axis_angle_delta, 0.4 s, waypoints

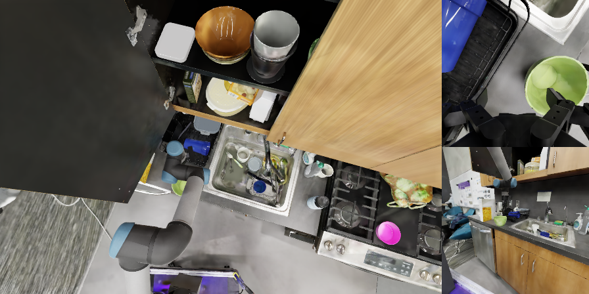R 672 162 298, -9 0 -100, -91 -42 8, 85. Camera 444 -122 1686, 26 6 -96, 20 -98 -1

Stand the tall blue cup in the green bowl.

position: 13.3 -8.4 0.3; rotation: 0.43 -0.23 -0.87 35.4; gripper: 8.5
